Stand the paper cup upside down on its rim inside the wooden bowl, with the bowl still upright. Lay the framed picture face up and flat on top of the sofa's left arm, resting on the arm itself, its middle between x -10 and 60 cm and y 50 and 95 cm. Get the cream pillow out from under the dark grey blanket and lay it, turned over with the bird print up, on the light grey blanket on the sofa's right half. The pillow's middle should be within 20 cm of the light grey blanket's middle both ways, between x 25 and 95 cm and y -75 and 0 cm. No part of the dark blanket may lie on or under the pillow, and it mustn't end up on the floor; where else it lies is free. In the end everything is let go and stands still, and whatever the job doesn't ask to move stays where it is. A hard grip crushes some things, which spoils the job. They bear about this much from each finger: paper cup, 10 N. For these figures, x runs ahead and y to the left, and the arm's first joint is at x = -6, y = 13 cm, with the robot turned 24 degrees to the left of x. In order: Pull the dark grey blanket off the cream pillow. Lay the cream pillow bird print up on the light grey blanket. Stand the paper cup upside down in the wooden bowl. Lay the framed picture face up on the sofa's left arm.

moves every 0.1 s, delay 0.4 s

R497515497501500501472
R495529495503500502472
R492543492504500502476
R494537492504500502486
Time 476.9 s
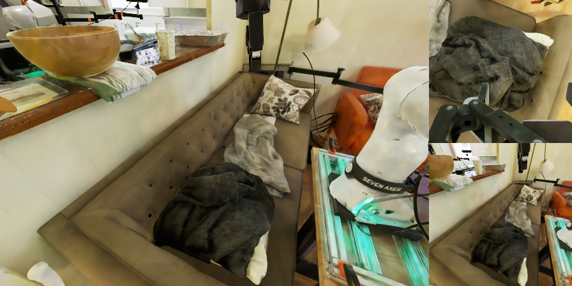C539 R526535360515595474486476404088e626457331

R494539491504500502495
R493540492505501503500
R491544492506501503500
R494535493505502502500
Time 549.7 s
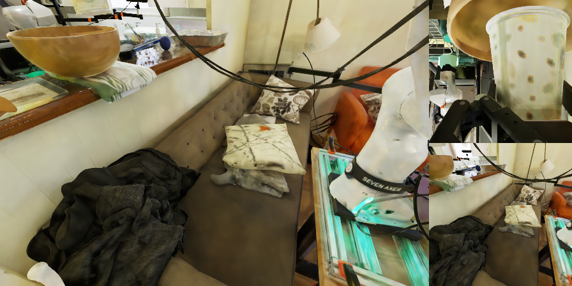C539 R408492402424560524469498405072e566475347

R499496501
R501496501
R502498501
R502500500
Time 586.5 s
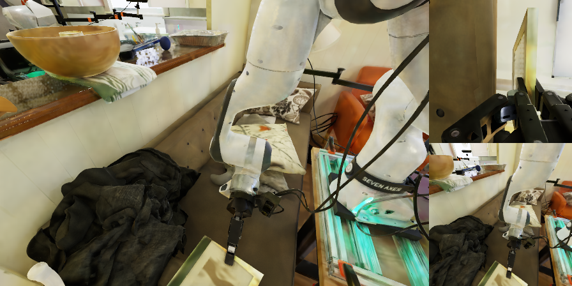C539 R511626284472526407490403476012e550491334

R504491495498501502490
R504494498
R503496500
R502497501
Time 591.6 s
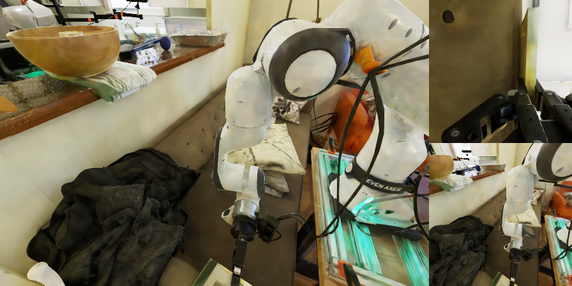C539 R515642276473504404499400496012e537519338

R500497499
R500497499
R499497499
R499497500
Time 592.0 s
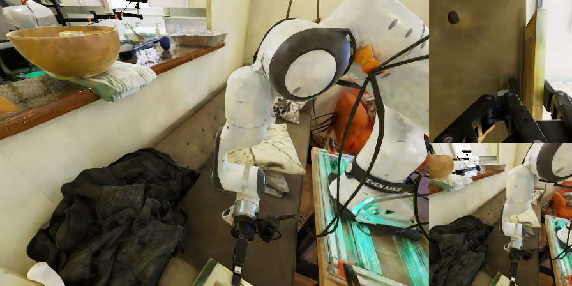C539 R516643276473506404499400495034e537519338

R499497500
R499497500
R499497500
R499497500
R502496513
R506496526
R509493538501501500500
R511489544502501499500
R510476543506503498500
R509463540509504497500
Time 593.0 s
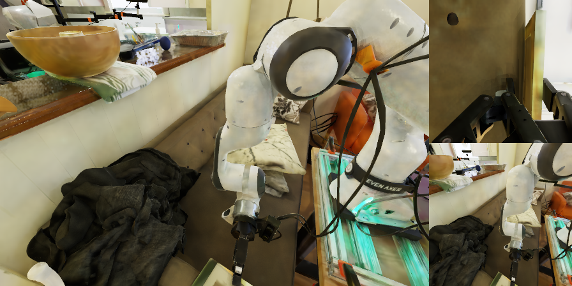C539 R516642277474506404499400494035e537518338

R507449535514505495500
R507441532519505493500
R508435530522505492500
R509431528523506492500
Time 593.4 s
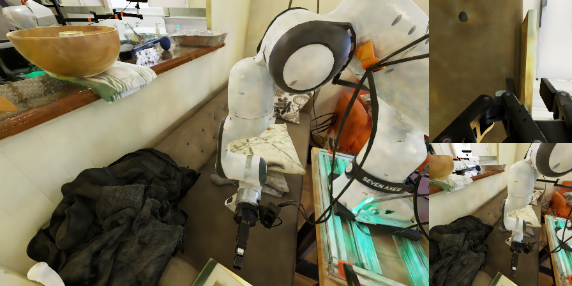C539 R518641288472510405497401490035e539513340

R510429526523506492500
R511429527523507492500
R509447519516505495500
R507463511509503498500
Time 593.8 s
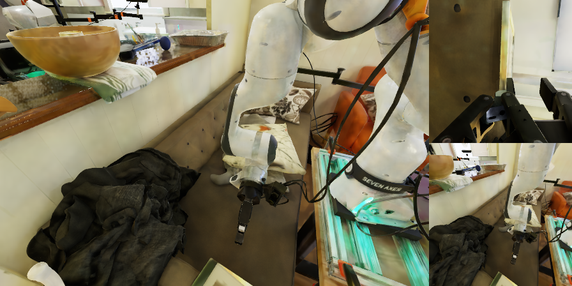C539 R519628299468528410490404474035e551491339

R506481506504501499500
R505497506
R502504506
R499505506
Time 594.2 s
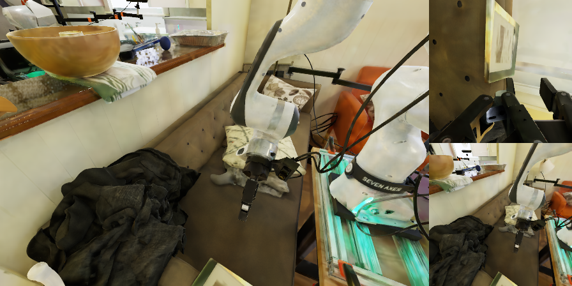C539 R520611305465547419481412457035e575468336

R498504505
R497502503
R496502502
R495501501
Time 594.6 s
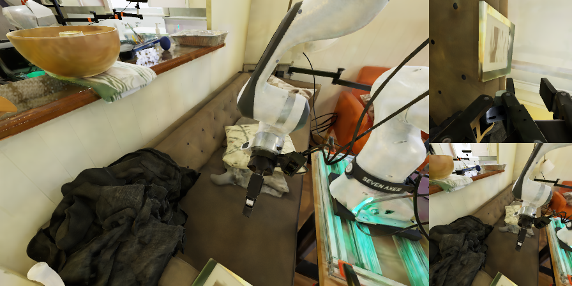C539 R522607306464549420480413456035e584464336

R496501501
R498502501
R499502500
hold
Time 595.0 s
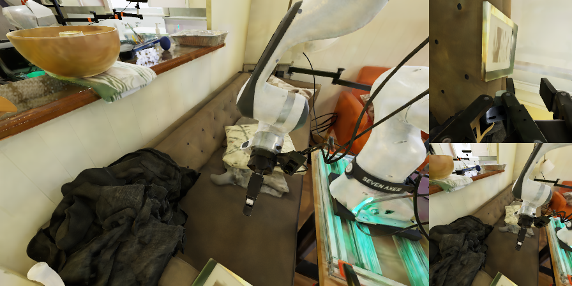C539 R522608307465550421480413454035e584464337

hold
hold
hold
hold
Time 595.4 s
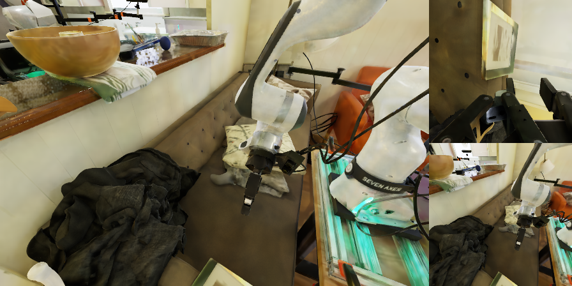C539 R521608307466550421480414454035e583464336

hold
hold
hold
hold
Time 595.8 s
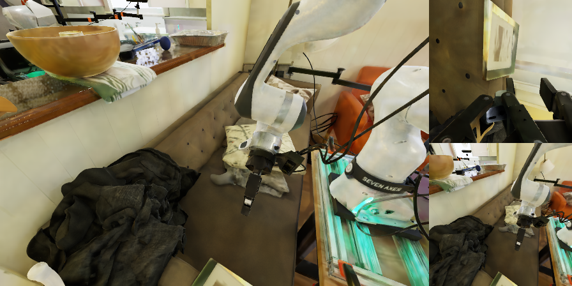C539 R522608307466551421480414454035e583464336

hold
hold
hold
hold
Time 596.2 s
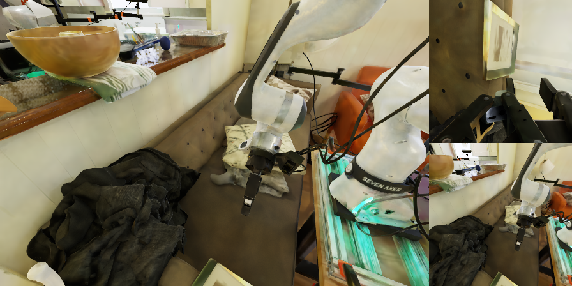C539 R522608307466551421480414454035e583464336

hold
hold
hold
hold
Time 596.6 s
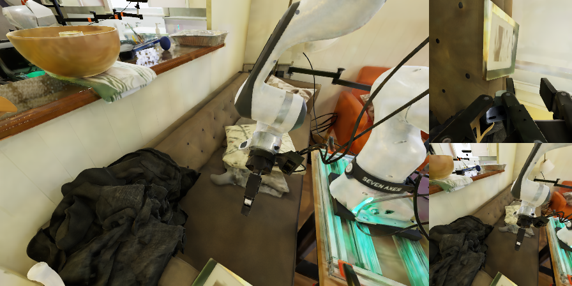C539 R522608307466551421480414454035e583464336

done
